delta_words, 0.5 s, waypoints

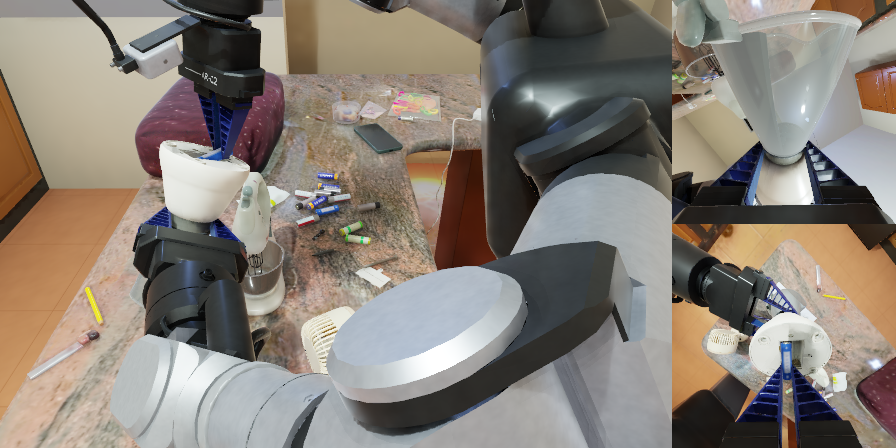R -142 274 535, -16 98 -14, -72 -2 70, 14. L -185 352 502, -29 11 95, -89 -41 -22, 54. Camera 588, 0 59 81, 100 0 0

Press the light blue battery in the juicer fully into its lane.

R right 2 down 3 away 3 tipnear 1 tipleft 1 open 15 L right 0 tipaway 0 close 41
